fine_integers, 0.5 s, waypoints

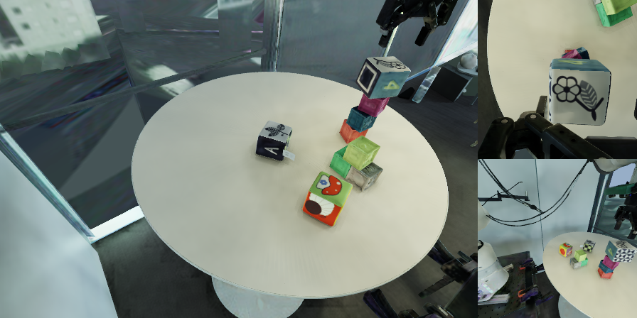R 604 -189 293, 2 1 -100, 43 90 1, 87. Camera 319 455 523, 58 -39 -71, -56 -83 0
60397,-18908,29293,6893,30461,162,8713

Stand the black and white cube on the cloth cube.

61704,-20032,27017,7943,30430,-27,8717
